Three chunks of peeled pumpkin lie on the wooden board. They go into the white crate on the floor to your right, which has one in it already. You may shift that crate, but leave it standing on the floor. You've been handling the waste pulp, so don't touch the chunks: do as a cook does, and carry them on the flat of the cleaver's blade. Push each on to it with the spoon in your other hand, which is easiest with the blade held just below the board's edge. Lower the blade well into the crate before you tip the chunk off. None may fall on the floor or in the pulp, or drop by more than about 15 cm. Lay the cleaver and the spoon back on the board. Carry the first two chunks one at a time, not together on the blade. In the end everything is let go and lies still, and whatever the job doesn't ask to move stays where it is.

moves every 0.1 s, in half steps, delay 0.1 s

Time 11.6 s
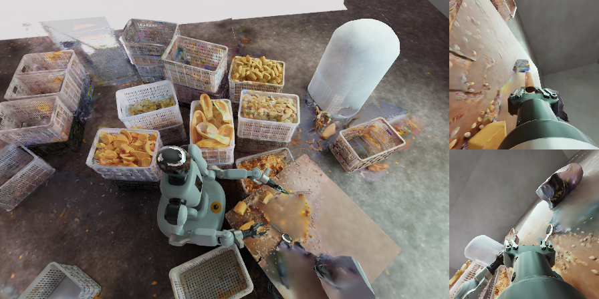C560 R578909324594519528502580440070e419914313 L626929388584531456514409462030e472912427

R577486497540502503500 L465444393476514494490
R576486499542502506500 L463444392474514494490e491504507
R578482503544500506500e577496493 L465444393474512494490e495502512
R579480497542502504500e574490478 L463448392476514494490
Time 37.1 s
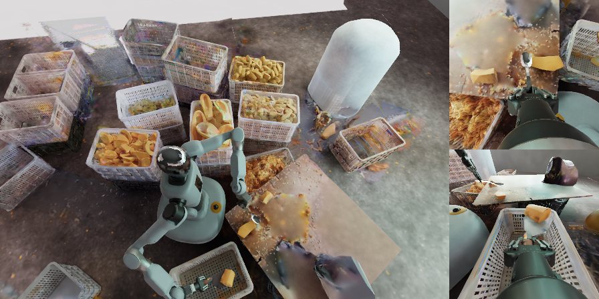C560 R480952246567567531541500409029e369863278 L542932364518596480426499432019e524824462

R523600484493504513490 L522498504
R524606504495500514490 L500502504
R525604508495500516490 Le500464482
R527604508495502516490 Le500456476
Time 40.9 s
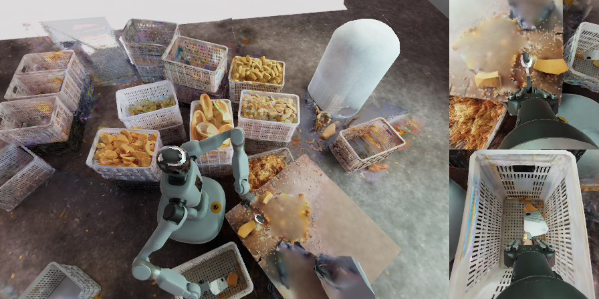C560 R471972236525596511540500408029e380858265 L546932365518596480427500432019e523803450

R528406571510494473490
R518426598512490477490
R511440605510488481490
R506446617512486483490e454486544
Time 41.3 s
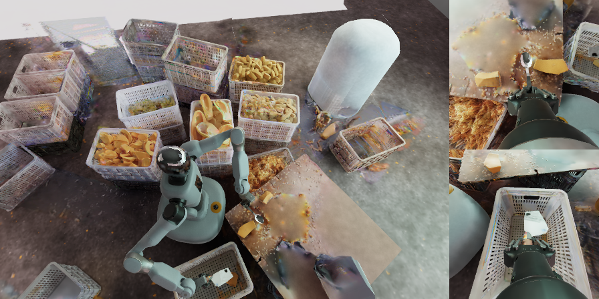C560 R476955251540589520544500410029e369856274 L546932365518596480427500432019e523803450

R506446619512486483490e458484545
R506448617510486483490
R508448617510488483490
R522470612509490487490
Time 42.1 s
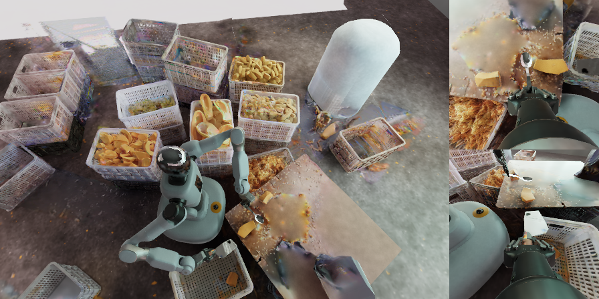C560 R484946291552578535556500417029e361858285 L546932365518596480427500432019e523803450

R513506515
hold
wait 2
R507514509 L504526496500502500490
R513530515502498496490 L508550495498504500490
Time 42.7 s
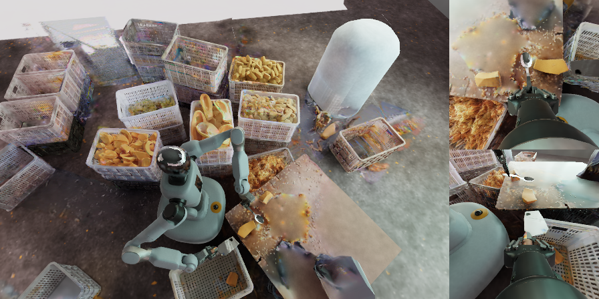C560 R487949294552578536556500417029e364861283 L546932364519596480426500432019e524804450

R514532519 L508566497
R517526515 L508568497500500498490
R517514515 L487542483
R515510515 L466516477e509532491
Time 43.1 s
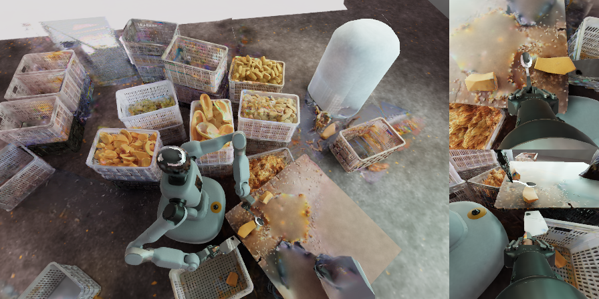C560 R490954297553576537557500418029e366865282 L548944363519596479425500433019e526811447

R509506509 L457500466e506528495
R504502504 L451500464
L468500477
L483500488
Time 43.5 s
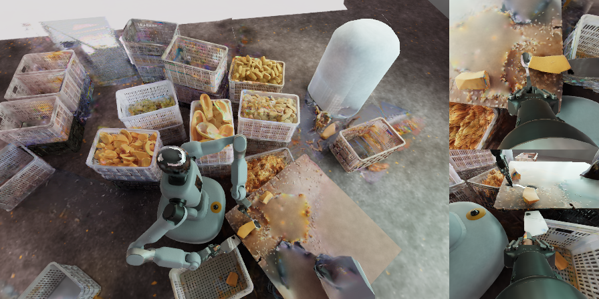C560 R492955299553576537557500418029e367866282 L541945358520596479426501433019e528815444

L496500496
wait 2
R496500506502500498490 L485500487
R491500511502502496490 L470500477
R491502507 L458500470e504530494
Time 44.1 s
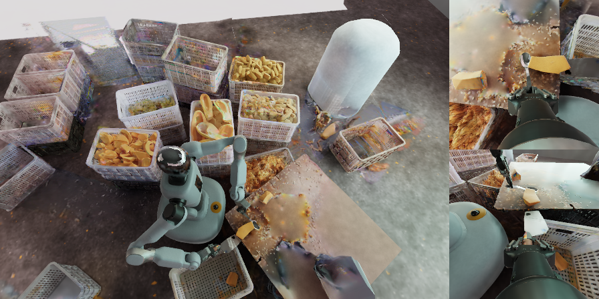C560 R492955299554576537557500418029e367866282 L539945356520596479426501433019e528817442

R496500506 L458500470e506540499
L459500468
L460500471
L458500470e503536490
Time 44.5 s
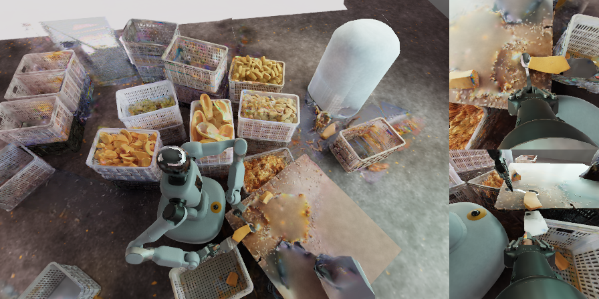C560 R491955300554575537557500418029e366866284 L531945350520596479426501433019e529822440

L458500472498500502490e502546496
L455500468
L458500470
L459500468e502542482
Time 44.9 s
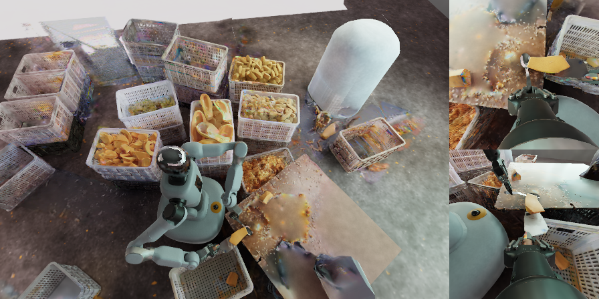C560 R490956300554575537556500417029e366866284 L524945345520596479426500432019e529829437

L458500470e499552488
L457500468
L457498468
L472498479e497530490
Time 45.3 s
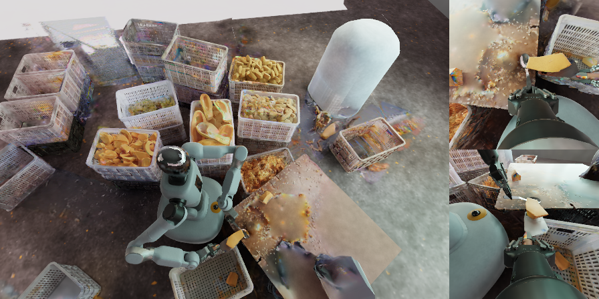C560 R491955300554575537557500417029e366866284 L517945339520596479426500433019e530835433

L489500493e498526504
L496502498
hold
hold
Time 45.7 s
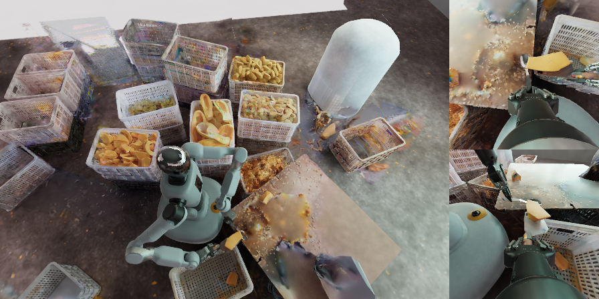C560 R491955300555575537557500418029e365866284 L515945337519596478426500433019e529838433

hold
R483482487505500490490 L523494518
R468464473512502483490 L547488536
R447468443511508485490 L566460548e496480574
R442472425509510487490 L566438550498498496490e493468580
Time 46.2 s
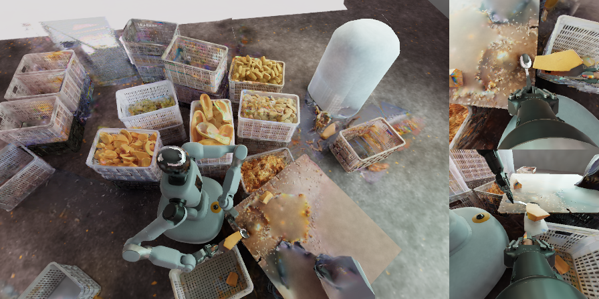C560 R487950298561567542557500418029e361863288 L520943342518596478425499433019e529836439

R444486409505514492490 L565434556
R444498399500518498490 L562442568
R447510397498520502490 L561460582
R449518397498518504490 L557470587
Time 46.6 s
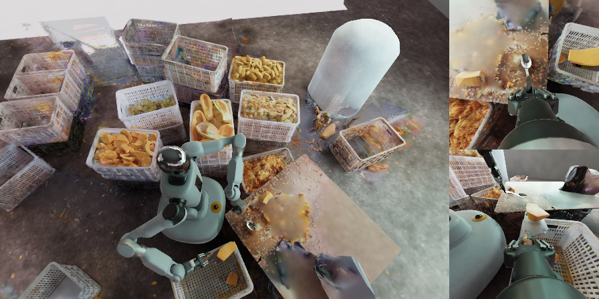C560 R477947281568563538549500413029e356859294 L532932354519595477426499433019e526829456

R457548414497516508490 L552480595e465446583
R466572427495514512490 L552482595e461438575
R483594460495508514490 L558480599
R496602482495502514490 L556482599
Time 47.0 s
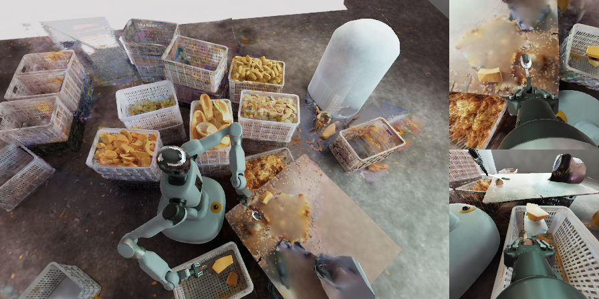C560 R469957265568568529539500408029e357861293 L542927372520595477425499433018e519820472

R502608498495500516490 L554482597e450462566
R506608499495500516490 L556482597e451452554
R508606503495500514490 L562484598
R508606501495500514490 L564488598
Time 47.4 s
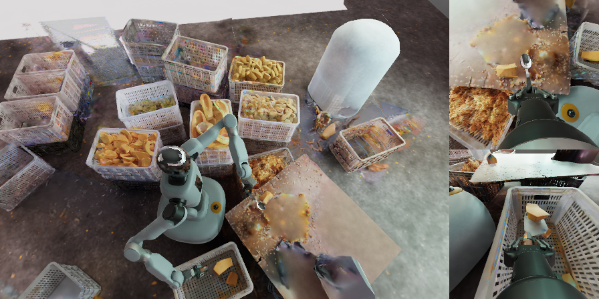C560 R469978264561575525539500408029e364869289 L552924390519595476425499434018e510813485

R508598503492500521490 L568494594e468452517
R510592501490500527490 L572498593
R516564503487498531490 L577506587
R516544503485498533490 L577512583
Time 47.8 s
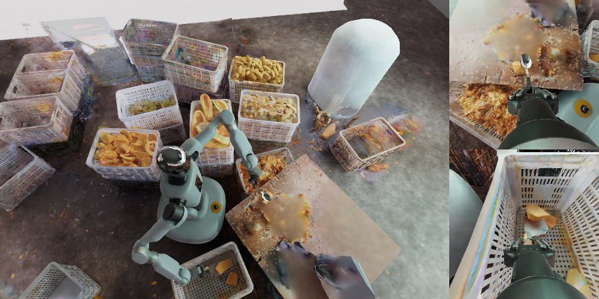C560 R469998265546586520538501408029e372877286 L564923407519595476425499434018e505806489

R514526501485498531490 L578516577e505484488
R506520501485498531490 L578520575e512482479
R477506486490498521490 L574518573
R456492476495498510490 L570516568
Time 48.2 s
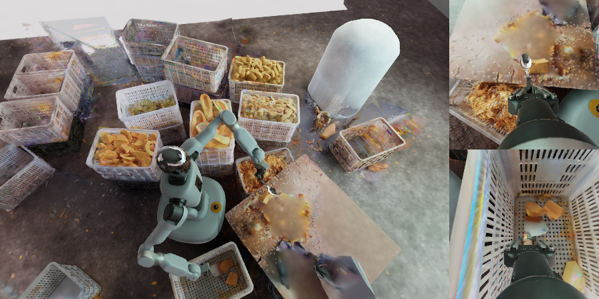C560 R469999264526596511538500408029e378880281 L578926420519595476425499434018e506805487

R429492466495500508490 L541512540
R423492465495500508490 L519504518e511472471
R425490465497500508490 L504500502e511460465
R425488465497500510490 L505498510
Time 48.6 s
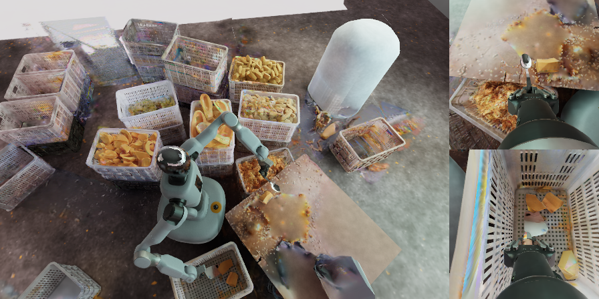C560 R458999259522597509539500408029e374874280 L585928426520595476426499433018e508804484

R425488463495500510490 L503500510
R427490466495500508490 L504498504e506476476
R428490468497500508490 L504498502e507466466
R428490468497500508490 L503498508
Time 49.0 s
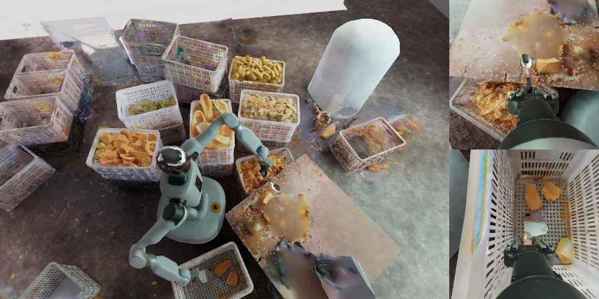C560 R445999254518598507539500408029e370868280 L585928426520595477426499433018e509800480

R452494476497500506490 L501500506
R475500488
R490500495
R492500495
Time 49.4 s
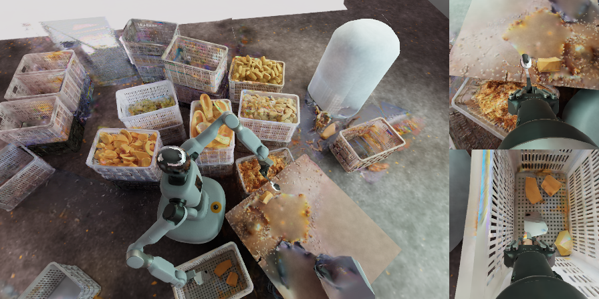C560 R439998251516599506539500408029e368864280 L585928427520595477426500433018e509798478

R492502495
R492502495
R492502495
R494500497
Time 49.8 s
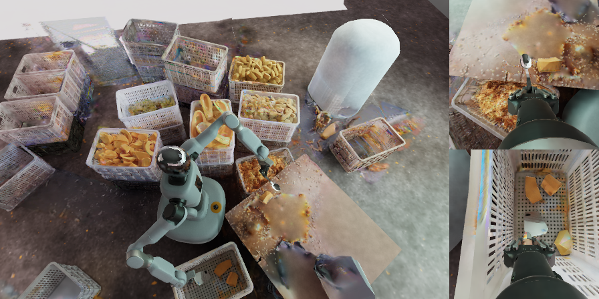C560 R438998250515599506539500408029e368864280 L585928427520595477426500433018e509797478

hold
hold
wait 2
R502466500
R504432500500500496490
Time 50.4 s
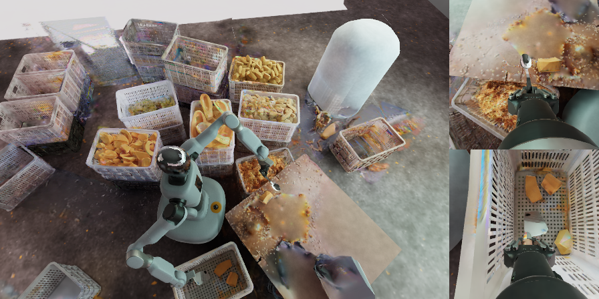C560 R438998250514599506539500408029e367863280 L585928427520595477426500433018e509797478

R516400505503498488490
R519388510505498484490
R529386517508500479490
R538386519510500473490
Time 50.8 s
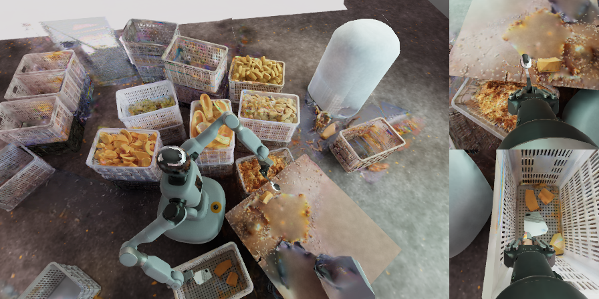C560 R441979252523597510539500408029e361853283 L585928427520595477426500433018e509797478

R539398541510498473490
R537410559510496477490
R532430591510494481490
R529446601508492483490
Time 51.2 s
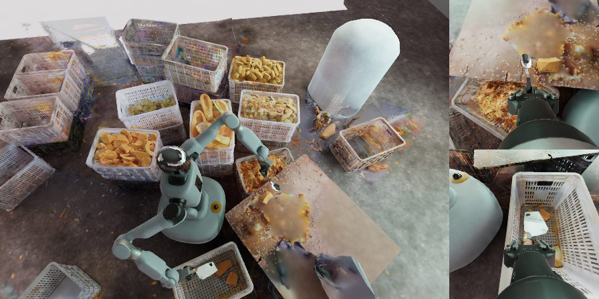C560 R449959262538591518541500409029e354846291 L585928427520595477426500433018e509797478

R528454613509492485490
R528456615509492485490
R528454623509490485490
R528454637511488485490
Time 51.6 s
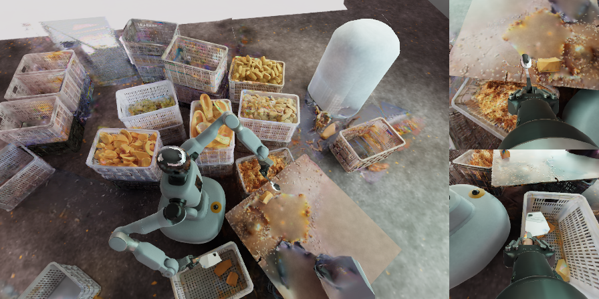C560 R454950280547586522545498411030e349843301 L585928427520595477426500433018e509797478

R528456637513488485470
R530458617509492485471
R541482606507494487472
R552502599507494489472
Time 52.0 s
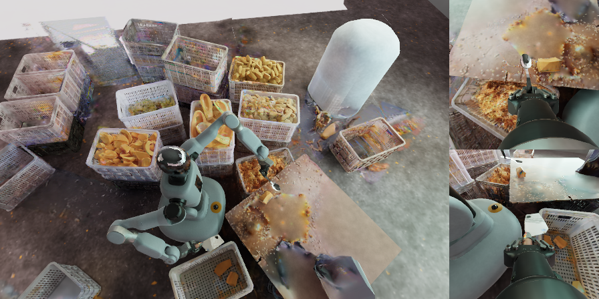C560 R460943304553579531551499414029e346841309 L585928427520595477426500433018e509797478

R558524577507496493472
R559536559504498496490
R539524531
R519504516
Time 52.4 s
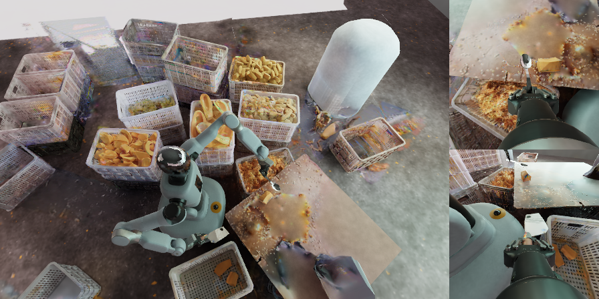C560 R469948317554577534553500415029e348850308 L585928427520595477426500433018e509797478

R506498503
R504498502
R504498502
R504498502
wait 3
L494530496
L491558493498500498490
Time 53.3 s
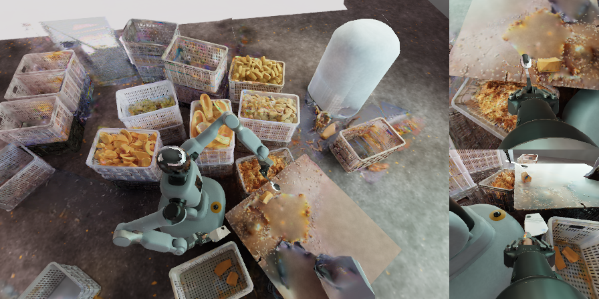C560 R471949318555576534553500415029e349852307 L585929427521595477426500433018e510798477

L482578494
L480578494
L471548481
L465516469
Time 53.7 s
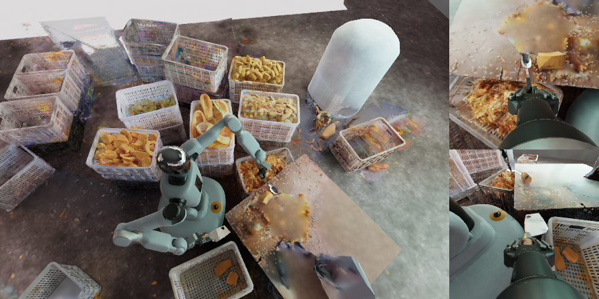C560 R471949318555576534553500415029e349852307 L582942426521595477426500433018e513804477

L458500456
L455498458
L455500458
L452500456
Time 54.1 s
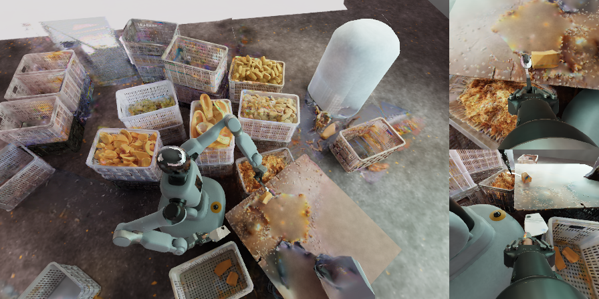C560 R471949318555576535553500415029e349852307 L576943420522595477427501432018e513804476

L450500454
L450500454e503490486
L452500454e505490486
L451500458
